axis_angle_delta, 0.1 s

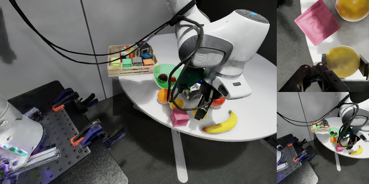R 544 -310 62, 1 0 -100, 96 27 1, 57. Camera 155 -388 493, 47 53 -71, 75 -66 0

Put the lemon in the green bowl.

position: -0.5 2.7 3.9; rotation: 0.08 0.20 0.98 7.3; gripper: 1.6
